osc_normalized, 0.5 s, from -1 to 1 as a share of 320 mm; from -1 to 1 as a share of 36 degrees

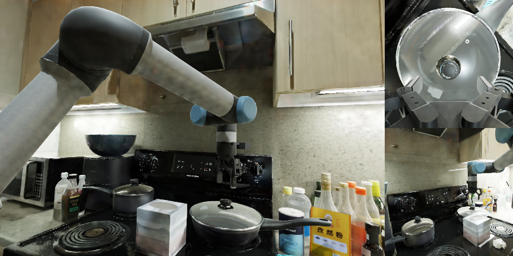R 604 -355 172, 0 0 -100, -83 -56 0, 85. Camera -123 -373 320, 98 21 8, 20 -98 3

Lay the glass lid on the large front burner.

[0.001, 0.006, -0.158, 0.000, 0.000, 0.000, -1.00]
